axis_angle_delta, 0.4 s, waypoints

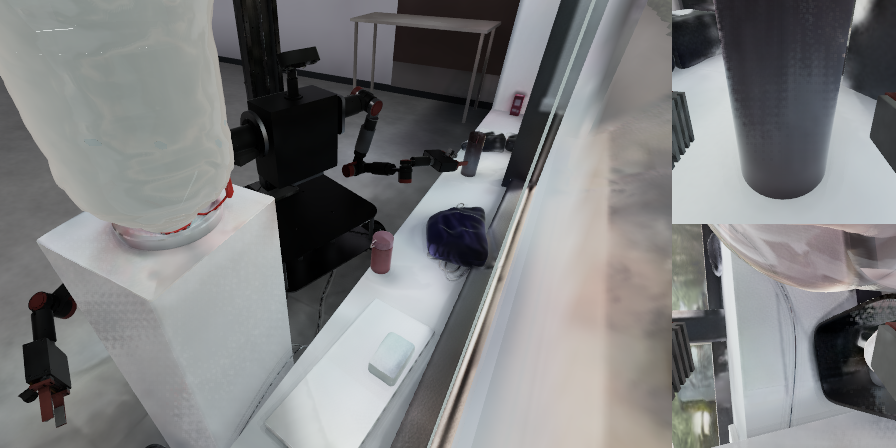R 428 -968 424, 92 -17 -35, -35 -1 -94, 70. L 335 665 477, 31 94 -14, 95 -32 0, 69. Camera 1113 -736 1239, -61 51 -60, 64 76 0

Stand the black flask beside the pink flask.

right position: -0.2 -0.2 0.0; rotation: 0.12 0.14 -0.98 0.2; gripper: 6.9
left position: 1.8 5.4 -0.8; rotation: 0.83 0.37 -0.41 0.4; gripper: 7.0
